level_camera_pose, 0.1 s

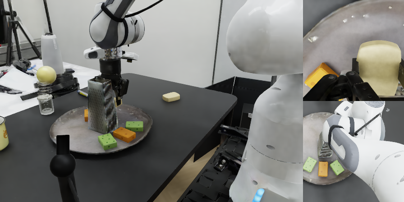R -144 361 829, 1 100 -1, 88 -2 -48, 50. Camera 427, 0 40 92, 100 -1 0
R464590457501600499588498452050

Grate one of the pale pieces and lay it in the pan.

R461599461500600500587500450010
